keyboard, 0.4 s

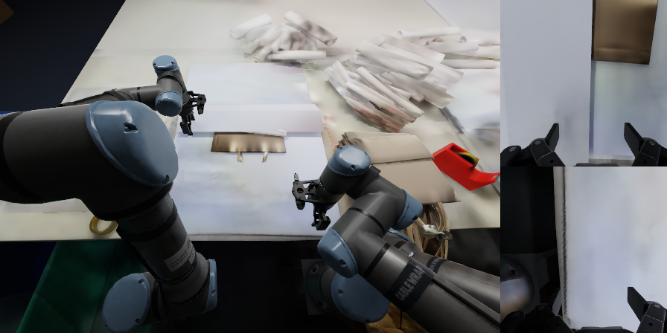R 224 653 158, 1 99 -14, -1 14 99, 88. L -267 679 564, 0 100 0, 3 0 -100, 87. Camera 751, 1 88 47, 100 -1 0

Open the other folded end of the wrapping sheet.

L> r1 s1
